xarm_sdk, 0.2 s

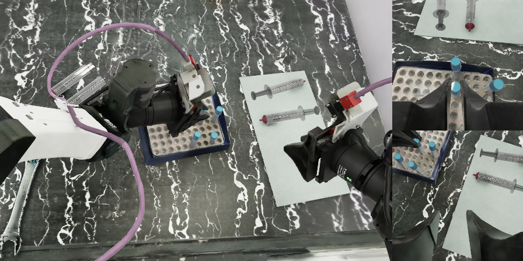R 257 -243 166, 73 46 -51, 53 -85 -1, 37. L 349 -89 81, 33 -90 -27, -94 -34 -2, 14. Camera 23 15 703, 41 -13 -90, 1 -99 14
right.set_servo_cartesian([256.7, -242.8, 165.5, -179.0, -59.5, 31.0])
right.set_gripper_position(339)
left.set_servo_cartesian([348.6, -89.1, 80.7, -176.1, -74.5, -73.8])
left.set_gripper_position(128)

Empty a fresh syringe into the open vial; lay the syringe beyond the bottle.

right.set_servo_cartesian([277.3, -250.1, 176.2, -187.7, -62.9, 29.7])
right.set_gripper_position(338)
left.set_gripper_position(274)
